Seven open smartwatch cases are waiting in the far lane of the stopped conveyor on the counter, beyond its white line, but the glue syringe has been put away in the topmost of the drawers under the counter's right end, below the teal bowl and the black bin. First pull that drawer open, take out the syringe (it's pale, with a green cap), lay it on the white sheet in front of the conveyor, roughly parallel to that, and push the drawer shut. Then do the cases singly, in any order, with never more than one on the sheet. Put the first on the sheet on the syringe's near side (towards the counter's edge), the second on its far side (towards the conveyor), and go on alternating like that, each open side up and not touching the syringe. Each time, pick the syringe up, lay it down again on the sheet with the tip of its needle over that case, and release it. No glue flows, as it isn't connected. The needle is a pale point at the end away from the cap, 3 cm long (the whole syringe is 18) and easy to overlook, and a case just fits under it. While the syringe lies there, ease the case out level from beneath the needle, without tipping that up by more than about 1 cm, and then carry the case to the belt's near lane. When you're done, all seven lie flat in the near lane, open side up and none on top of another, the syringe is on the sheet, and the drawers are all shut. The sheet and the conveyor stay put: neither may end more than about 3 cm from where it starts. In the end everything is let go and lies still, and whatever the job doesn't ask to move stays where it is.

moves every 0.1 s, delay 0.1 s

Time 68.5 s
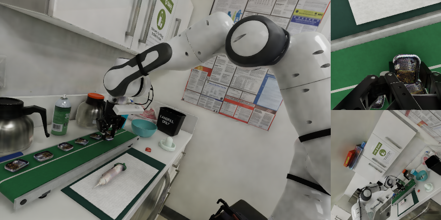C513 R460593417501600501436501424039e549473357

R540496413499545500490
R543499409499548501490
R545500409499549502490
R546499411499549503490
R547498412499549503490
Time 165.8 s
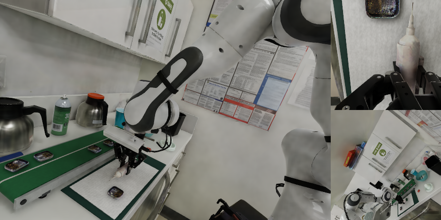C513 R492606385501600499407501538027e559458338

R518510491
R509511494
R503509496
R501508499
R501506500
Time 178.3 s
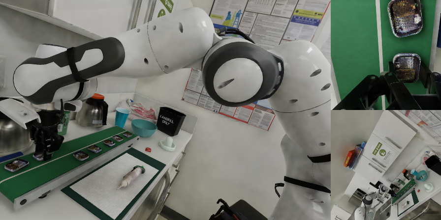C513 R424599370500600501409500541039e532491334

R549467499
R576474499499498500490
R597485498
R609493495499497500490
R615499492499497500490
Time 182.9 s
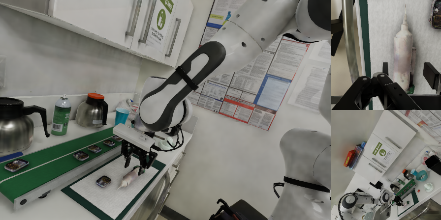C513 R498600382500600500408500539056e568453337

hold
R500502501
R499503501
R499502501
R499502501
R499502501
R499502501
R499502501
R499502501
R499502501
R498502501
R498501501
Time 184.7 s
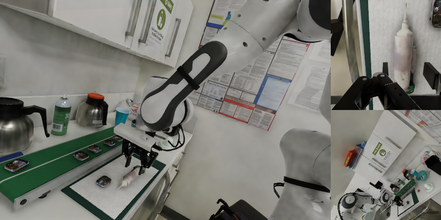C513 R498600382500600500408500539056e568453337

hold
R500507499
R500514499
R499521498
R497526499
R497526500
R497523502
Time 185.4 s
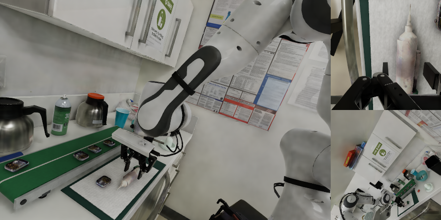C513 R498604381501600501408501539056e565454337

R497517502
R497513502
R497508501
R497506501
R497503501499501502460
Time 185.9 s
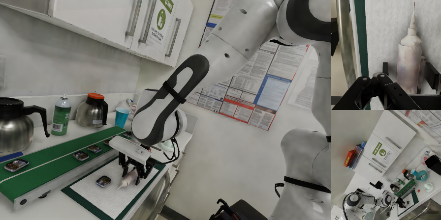C513 R498610382502600501408501539056e559458337

R498502500499501502460
R499502500498501501460
R502504499498501501460
R504505498498501500468
R504505498498501500473
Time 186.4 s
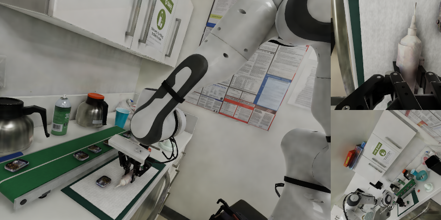C513 R496610382500600502408500539027e559458337

R504499498498501500473
R504494498499501500473
R499479502
R494465505
R480466516498499500490
R468472523
R468489524498499499490
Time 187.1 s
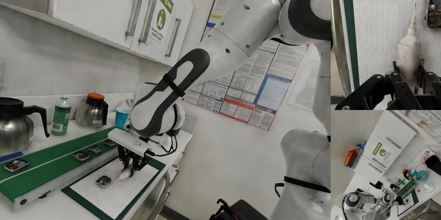C513 R493605385499600501408499538027e560457338

R473504523
R483517516
R489523509
R494522503
R495517501
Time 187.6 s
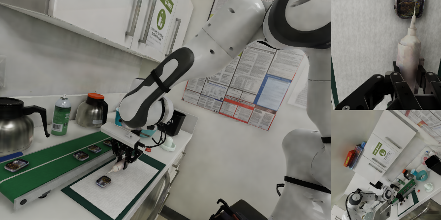C513 R485606392501600501407500537027e555461340

R495511501
R495507501
R495504501
R495505501
R496505501
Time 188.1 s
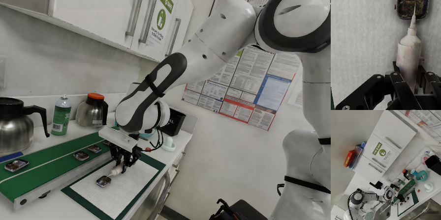C513 R485610392502600500407501537027e552464340

R496505501
R496505501
R496505501
R496505501
R496505501
R496505501
R496505501
R497501501500499502540
R498497501500499502540
R496497494500500502540
R494497487500501501530
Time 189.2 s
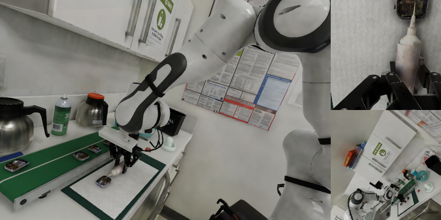C513 R485610392501600500407501536036e552464340

R488495471500502501521
R483494457500503501511
R482494451500503501500
R484495452500504501500
R489498463500504501500
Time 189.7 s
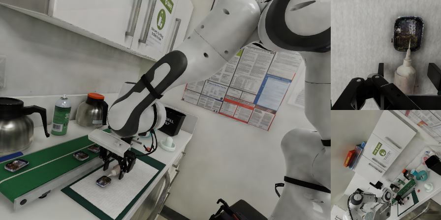C513 R480610380501600500407501536067e552464336

R493502474500503501500
R496505483500503501500
R498507489500503501500
R498507492500503501500
R498505494500503501500
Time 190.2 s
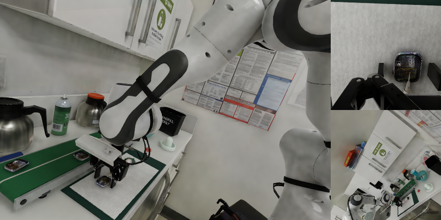C513 R477611371501600500407501536067e551465333

R499504495500503501500
R499504495500503501500
R499504495500503501500
R499504495500503501500
R500504495500503501500
R501504496
R501504496
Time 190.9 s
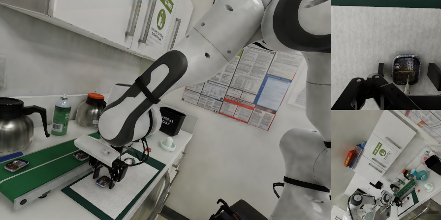C513 R476611371500600500407500537067e551465332

R502504497
R502504497
R502504497
R502500499500501500494
R501497501500501500494
R501497501500501500460
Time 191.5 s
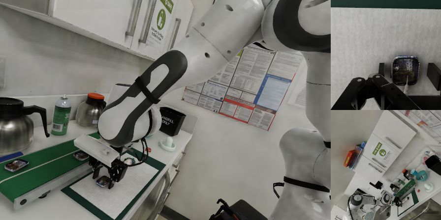C513 R476611371500600500407500538063e551465332

R502499501500501499460
R502499501500501499460
R503502501500501499460
R503503502501501499461
R503503502501501499462
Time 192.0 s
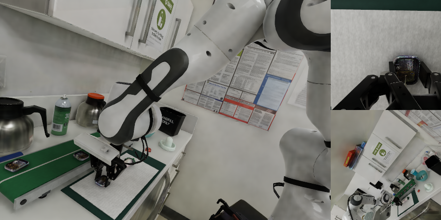C513 R475610370499600500407499538039e551464332

R501500497500501499462
R499496492
R495496482
R491497473
R487489469
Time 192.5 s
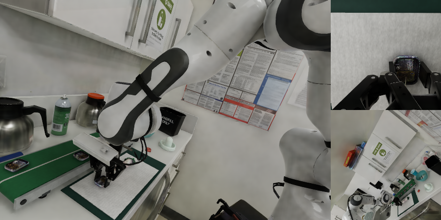C513 R475610369499600500408499539039e551464332

R486481471
R479461480
R473442489
R455441500
R440447507500499499490
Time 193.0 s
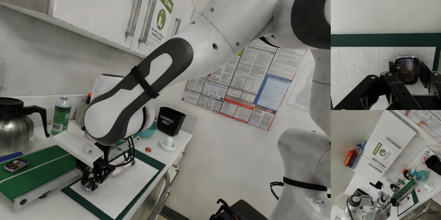C513 R467604359499600500408499539039e551464327

R437464512
R439479515501498498490
R450497516502498497490
R458507514502498497490
R470511510
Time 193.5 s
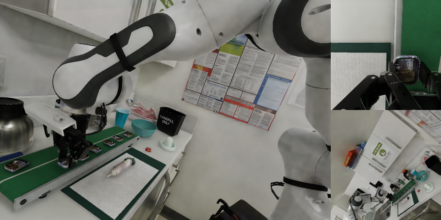C513 R448592360498600499407499538039e548468328

R479511507
R486507505
R491503504
R494499503
R495499502
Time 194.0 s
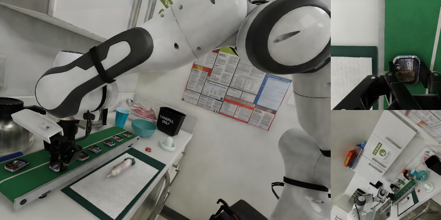C513 R441599362500600502407500536039e540476328

R495500502
R495502502
R495503502
R495505502
R495505502
R495505502
R495505502
R495505502
R495505502
R495505502
R495505502
R495505502
R496501502499501500517
R497497501499501500517
R497490501499501500517
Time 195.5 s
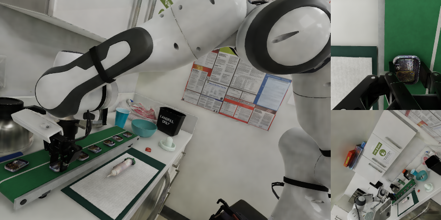C513 R441599362500600501407500536039e540476328

R497481501499500501510
R479474494499496501505
R463468487499491500500
R446474479499486500500
R434485478500482499500
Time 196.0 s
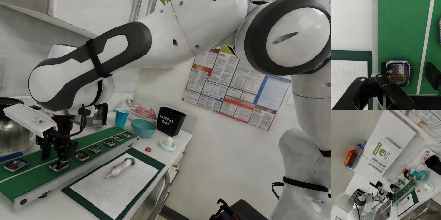C513 R436595359499600500406499533060e539478328

R442496486500484499500
R453503495501487498500
R470502504501491498500
R482497508501493499500
R490492509501495499500
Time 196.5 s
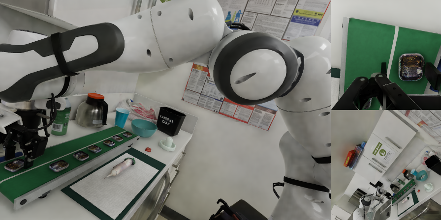C513 R420596351499600499402499520060e532491329

R496488508501496499500
R498487506501497499500
R500487506501497499500
R500490505
R501494503
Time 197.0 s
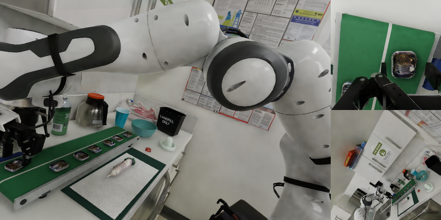C513 R417595352499600500402499518060e531493330

R502497501
R502499499
R502499499
R502499499
R502499499
R502499499
R502499499
R502499499
R502499500
R502499500
R502500500
R502500500
R502501500
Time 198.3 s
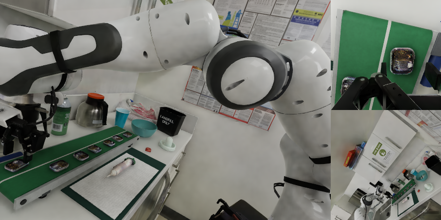C513 R417593353500600500401500517060e531493330

R502501500
hold
hold
hold
hold
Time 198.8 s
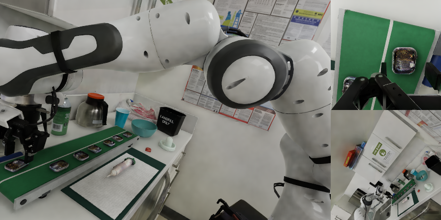C513 R418593353500600500401500517060e531493330

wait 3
R498505500
R498510500
R497515500
R495519500
R493520500
R491521501
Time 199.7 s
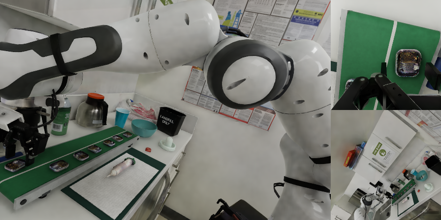C513 R419596353502600500401501517060e531493330

R491518501
R490515501
R490512501
R489510501
R489509501500501502460
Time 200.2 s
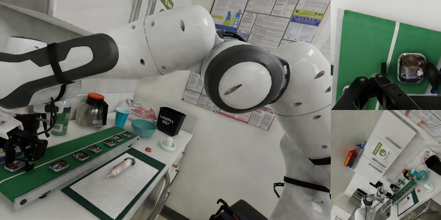C513 R420599353502600500401502517060e530495330

R489508501500501502460
R489507501500501502460
R491508500499501501460
R492503500499501501461
R492496500499501501462
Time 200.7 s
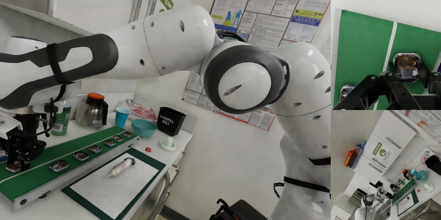C513 R419599353501600501401501517039e530495330

R501481502499501501462
R510465504
R537468509499504500490
R565474514499507500490
R588486517500508499490
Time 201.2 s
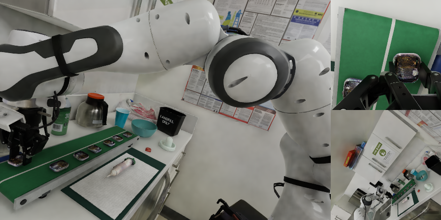C513 R420594354500600500402500518039e533490330

R601493516500508500490
R610498513499507499490
R616502512499507499490
R616503512499506499490
R611499512499505500490
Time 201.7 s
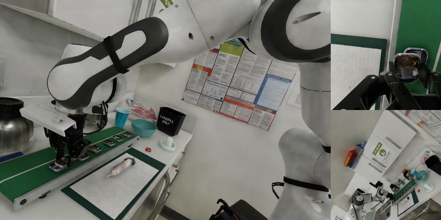C513 R450594363501600501404501529039e547469329

R604498511499506501490
R598498511499506502490
R577508508499504503490
R559518504499502503490
R535523501500500503490
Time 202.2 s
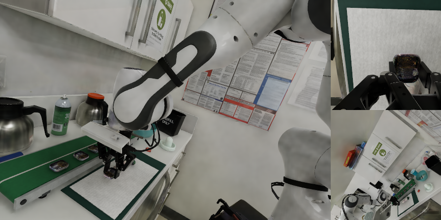C513 R484599368503600500407503537039e561456332

R518525501500500503490
R505521501499500503490
R498519503499500503490
R496515505
R495512505
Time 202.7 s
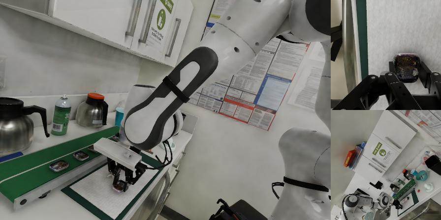C513 R492608367502600500407502537039e560457332

R494508505
R493505505
R493505505
R493505505
R493505505
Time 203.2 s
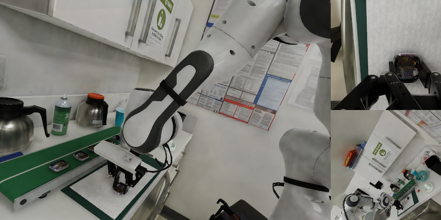C513 R492610367502600500407502537039e559458333

R493505505
R493505505
R493505505
R493505505
R493505505
R495501504501500502517
R496497503501500502517
R496492502501500502517
R497487502501500502510
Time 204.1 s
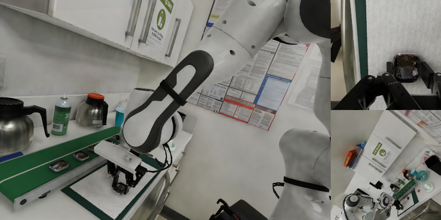C513 R492610367502600499407502537050e559458333

R497473507
R497459513
R492461535
R488468552499503501500
R485480561499503500500
